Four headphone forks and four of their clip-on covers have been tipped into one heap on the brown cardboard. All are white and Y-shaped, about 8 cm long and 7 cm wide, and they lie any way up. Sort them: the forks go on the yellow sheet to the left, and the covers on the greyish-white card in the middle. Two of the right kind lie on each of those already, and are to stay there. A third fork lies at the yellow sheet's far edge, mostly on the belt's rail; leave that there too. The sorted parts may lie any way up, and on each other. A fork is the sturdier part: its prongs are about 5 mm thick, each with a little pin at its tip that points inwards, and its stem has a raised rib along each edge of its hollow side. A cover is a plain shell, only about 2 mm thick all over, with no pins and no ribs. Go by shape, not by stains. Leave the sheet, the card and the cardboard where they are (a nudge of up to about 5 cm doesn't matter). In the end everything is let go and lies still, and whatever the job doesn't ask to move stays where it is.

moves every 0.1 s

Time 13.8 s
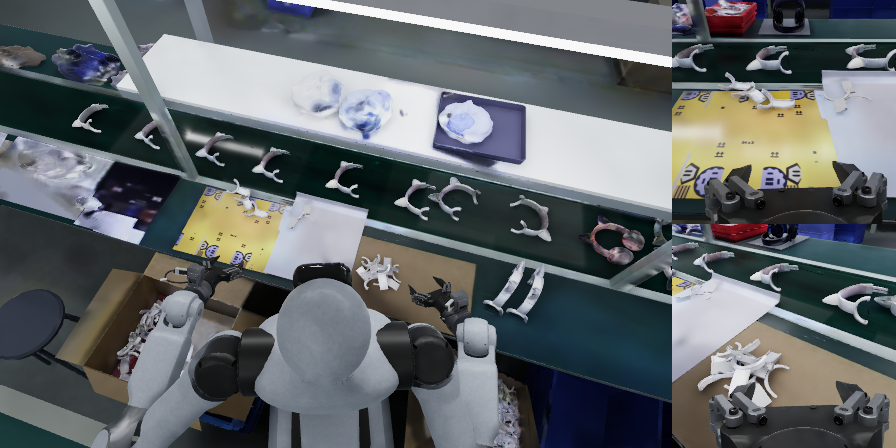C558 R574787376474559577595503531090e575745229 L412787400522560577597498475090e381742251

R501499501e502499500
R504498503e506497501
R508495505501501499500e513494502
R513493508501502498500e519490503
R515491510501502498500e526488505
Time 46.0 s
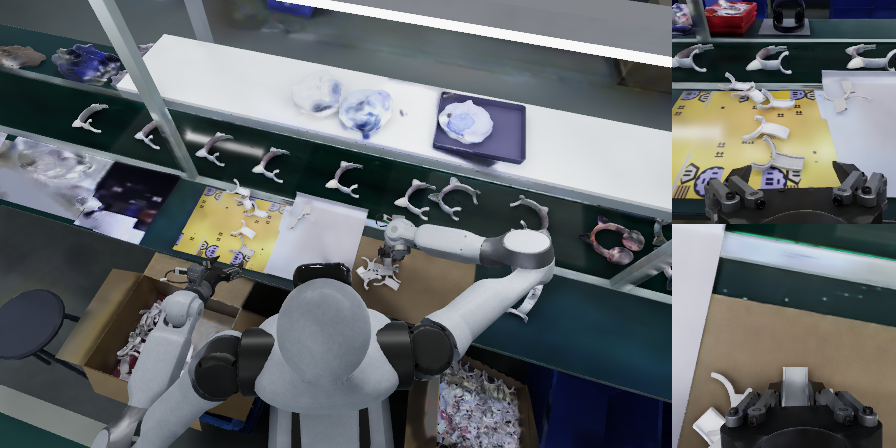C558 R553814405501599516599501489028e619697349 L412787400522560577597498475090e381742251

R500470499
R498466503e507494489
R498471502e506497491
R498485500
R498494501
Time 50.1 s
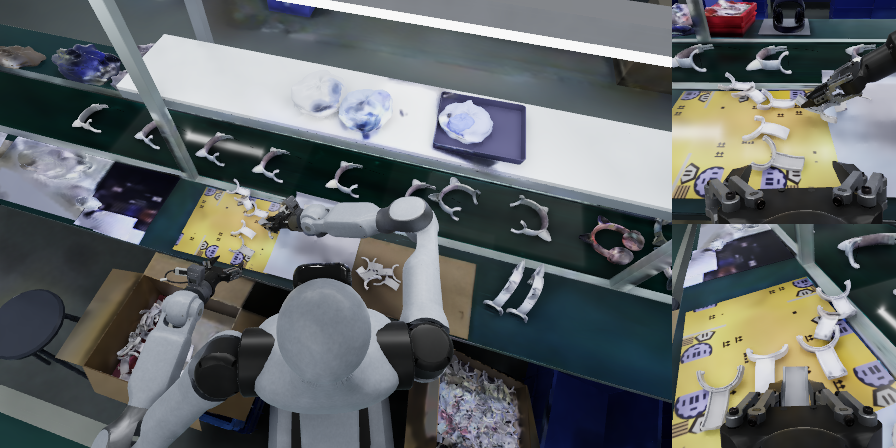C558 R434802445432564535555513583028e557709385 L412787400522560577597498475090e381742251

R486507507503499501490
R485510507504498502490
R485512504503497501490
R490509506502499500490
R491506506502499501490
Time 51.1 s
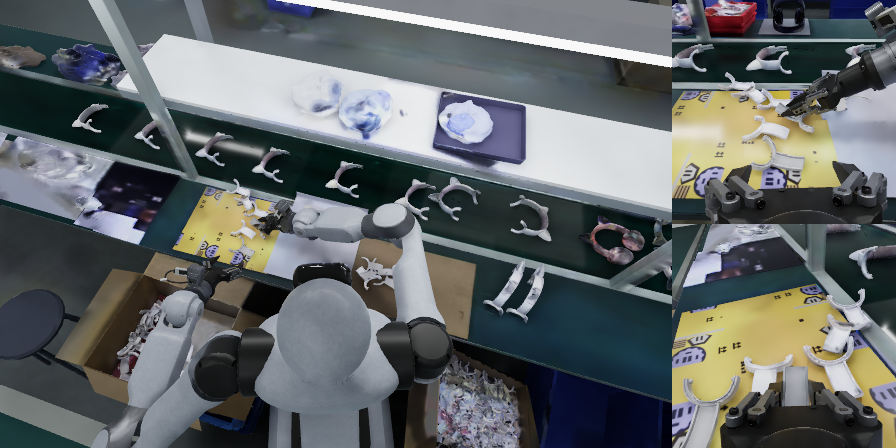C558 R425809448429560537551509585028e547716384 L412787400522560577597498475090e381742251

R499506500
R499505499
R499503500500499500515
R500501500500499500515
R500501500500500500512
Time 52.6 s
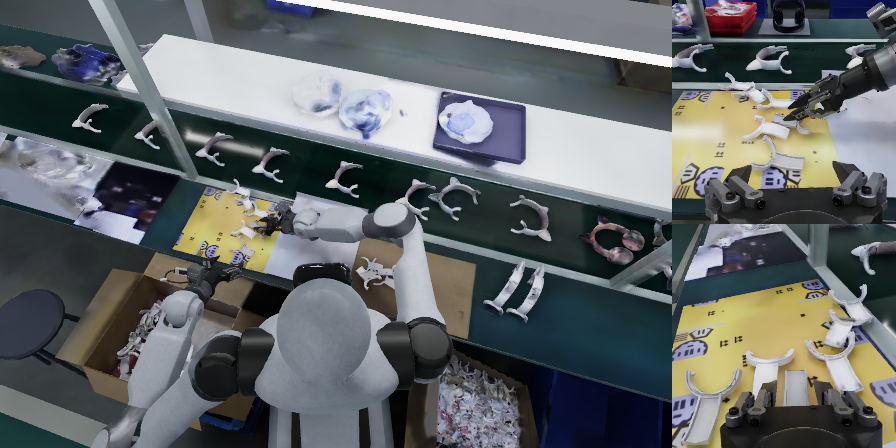C558 R427807447430562536550507586042e549714385 L412787400522560577597498475090e381742251

R528468490505494491478
R531485487505493489478
R528497486504494490485
R528497489504493490500
R532499487504492488500e519483497
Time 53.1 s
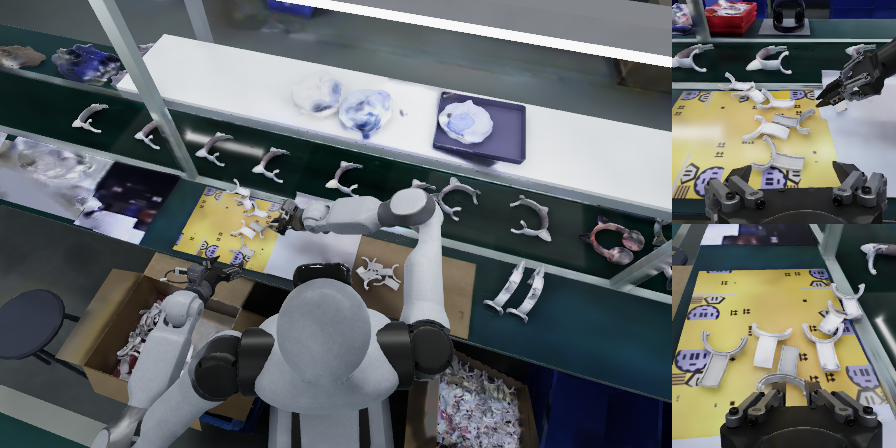C558 R442801441439572534539491592021e558698385 L412787400522560577597498475090e381742251

R529498490504494490500e519489497
R527497488503494491500
R530498487504492489500
R529498491503493490500
R530499489502492490500e513485495
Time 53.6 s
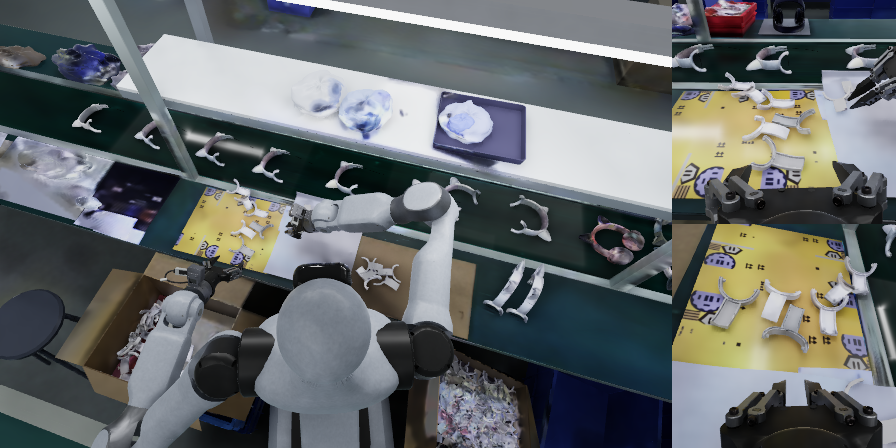C558 R457801435449580531524479595021e565689383 L412787400522560577597498475090e381742251

R533499488503491489500e514483495
R529498490503493491500
R528498489502493490500
R533499488502491489500
R529498490502492490500
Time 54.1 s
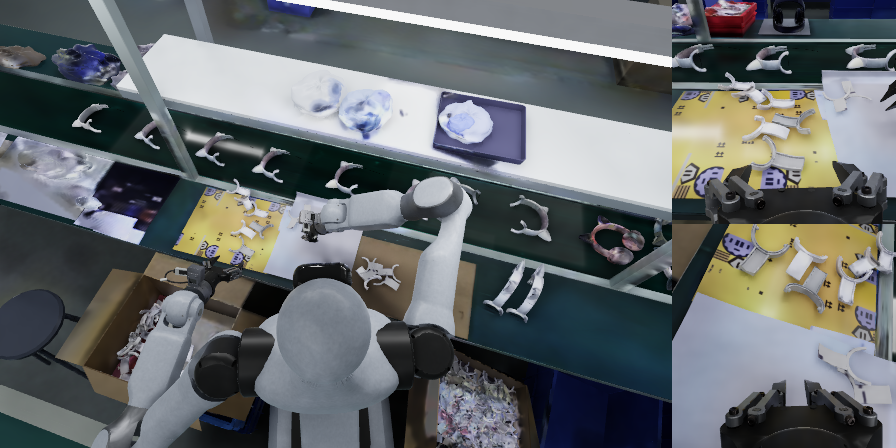C558 R473801429460587528505472596021e569680381 L412787400522560577597498475090e381742251

R530499490502493490500
R532499488502491489500
R530499489501492491500
R530499490501492491500
R534499489501490489500
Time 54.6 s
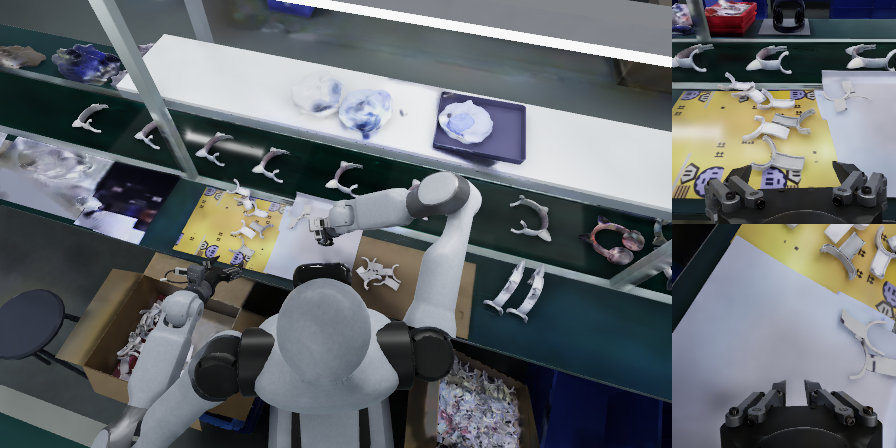C558 R488801424473593525484470594021e570670377 L412787400522560577597498475090e381742251

R530499490501492491500
R529499490500492491500
R532500487499490489500e495479492
R528498490500491491500
R529498489500491491500
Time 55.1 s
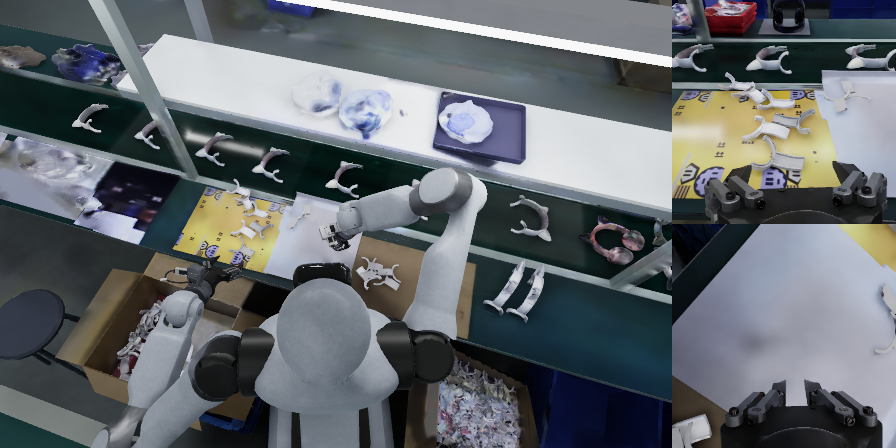C558 R503802418485597521464475590021e569662374 L412787400522560577597498475090e381742251

R534499488499490490500
R529499489499491491500
R529499490499491491500
R532499488498490490500e504492494
R529499490499492491500e507495495
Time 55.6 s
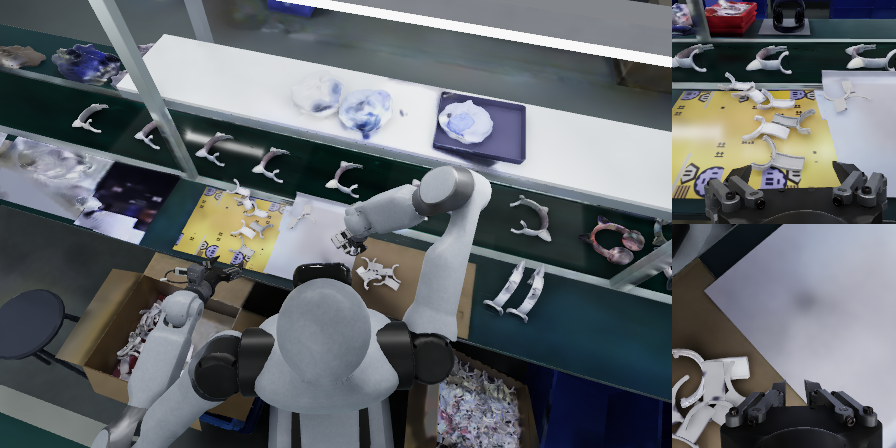C558 R518802412499598517445485582021e568656371 L412787400522560577597498475090e381742251

R527499489498492493500
R527499489497491492500
R526499492498493493500
R518499494499495495500e506499497
R516499494499496496500e510501498
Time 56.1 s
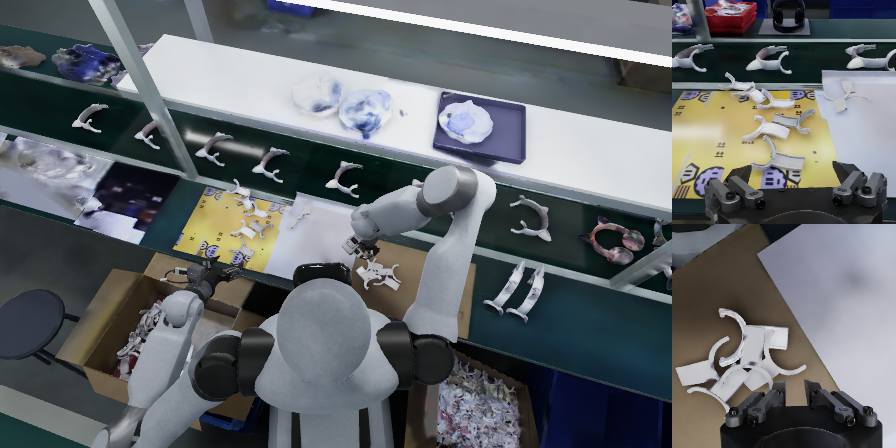C558 R530802408508599515433494574021e569653369 L412787400522560577597498475090e381742251

R511499495499497497500
R510500495499497497500
R509499497499497497500
R507499497499498498500e508502499
R506498498500498499500e511503499
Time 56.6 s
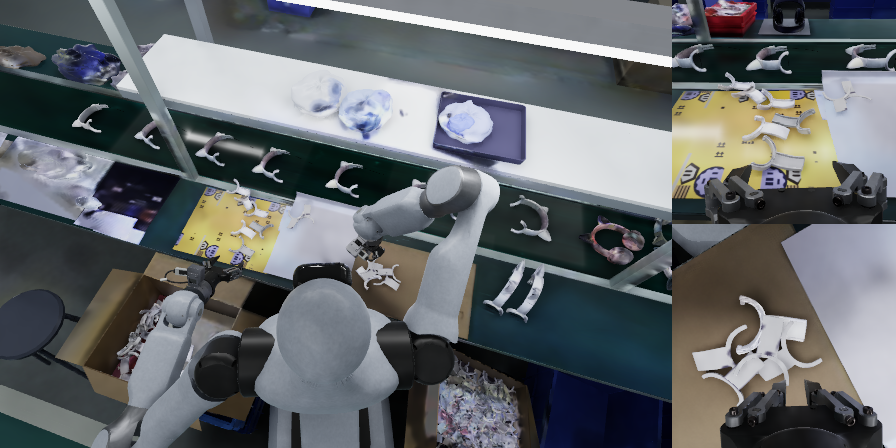C558 R535802406512598514430499571021e571653368 L412787400522560577597498475090e381742251

R505500497499499499500
R505500496499499498500
R506499499500498498500
R504499499e507502499
R502499500e507503499
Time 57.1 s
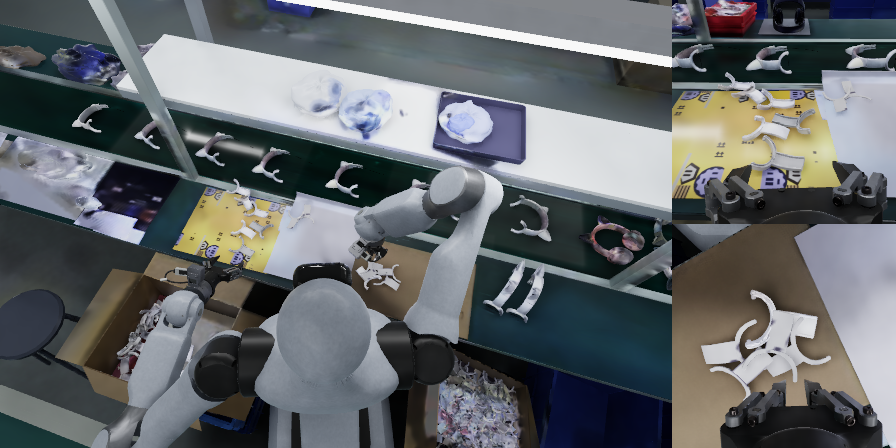C558 R537802405514598513428501569021e572654368 L412787400522560577597498475090e381742251

hold
hold
hold
R501512501500501500500
R503525503499502500500
R503521503
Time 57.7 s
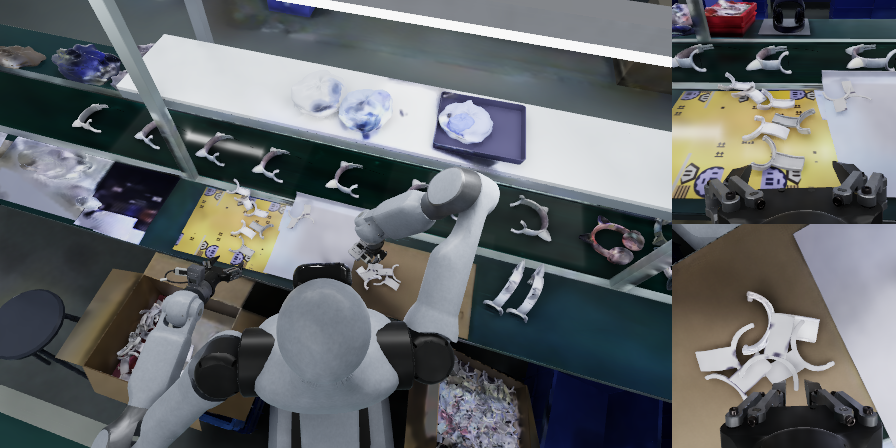C558 R538808405514598512429502570021e573658371 L412787400522560577597498475090e381742251

R502511504
R500504503501500500479
R501501501501500500479e504503500
R501500501500500500489e505502499
hold
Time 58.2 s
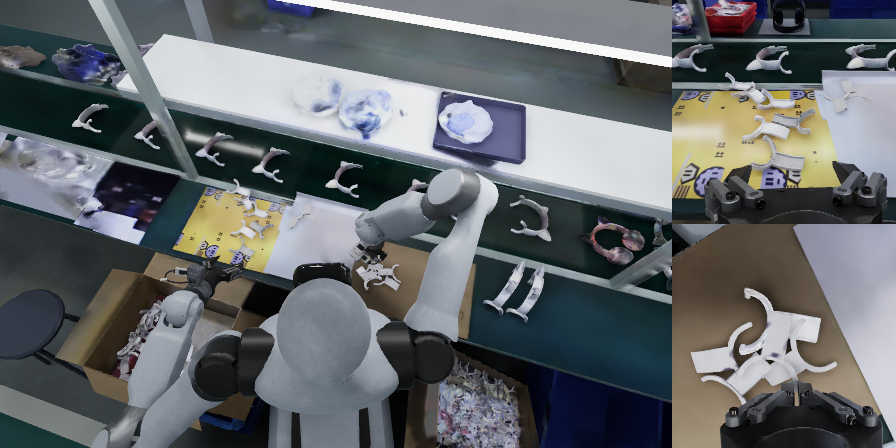C558 R538810405514598512429501571005e574660371 L412787400522560577597498475090e381742251

hold
hold
R500484501
R500469501
R499467501
R499473500
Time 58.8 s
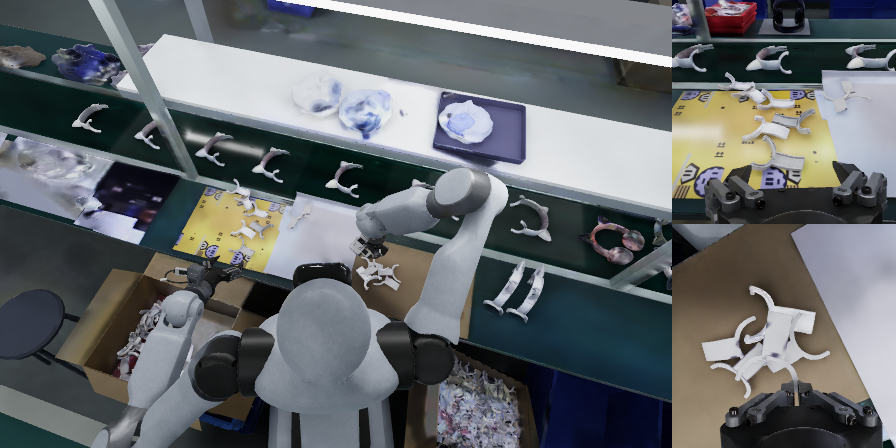C558 R538800406514598512429501571005e575654367 L412787400522560577597498475090e381742251

R499485499
R499495500
R500500498
R500500498
R500500498
R500500498
hold
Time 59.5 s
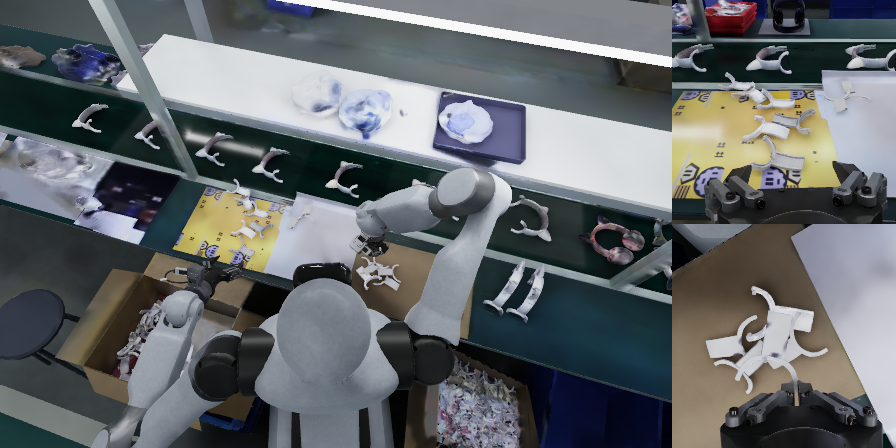C558 R538797406514598512429501571005e575652366 L412787400522560577597498475090e381742251

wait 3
R485500502499500501496
R470500503498500502496
R463500506498499503496
R464502507498500503496
R464504507497500504496
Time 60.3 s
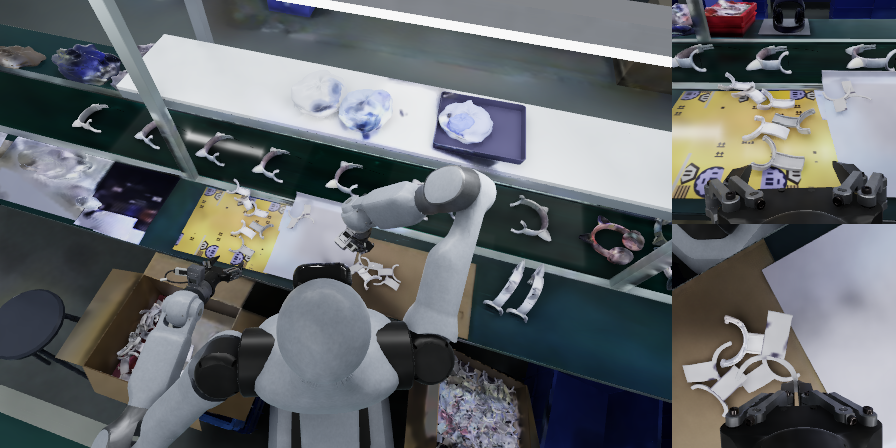C558 R523798407509599508429501571005e569655370 L412787400522560577597498475090e381742251

R464505507497500504497e490518513
R466510507497500503496e491523515
R467515506497500503496
R471516505497500503497
R481510504
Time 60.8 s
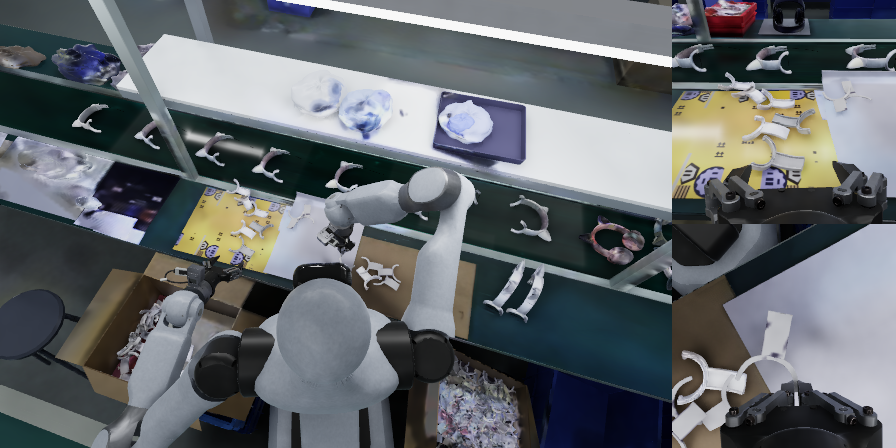C558 R507803409504600502429501570005e564665377 L412787400522560577597498475090e381742251

R488512504499500501496e502520508
R491515503e505523508
R493515501
R494511501500500501496
R494509502
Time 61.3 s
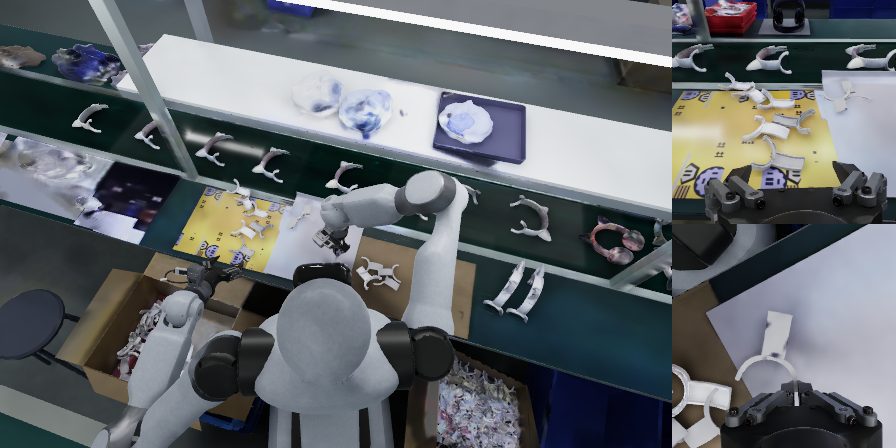C558 R503809409502600501429501570005e564673380 L412787400522560577597498475090e381742251

R496508502e505516504
R496507502500500501496e508517504
R496507501
R497505502
R498505502
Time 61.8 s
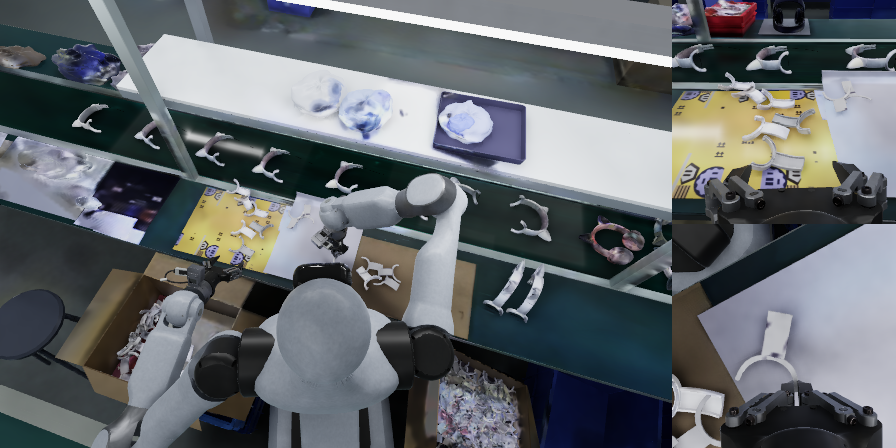C558 R502812410502600500429501571005e565678381 L412787400522560577597498475090e381742251

R499506501e504512502
R499505501500500500515e505511502
R499502500499501500515
R500500502500500500512
hold
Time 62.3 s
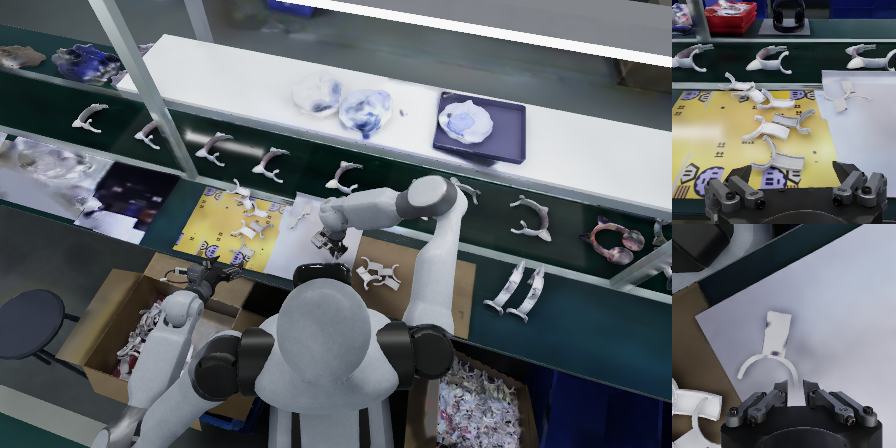C558 R502813410502600500429501570018e567680381 L412787400522560577597498475090e381742251

hold
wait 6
R504482498500504500500
R508465497500508500500
R518471495500512500500
R528488489500515500500
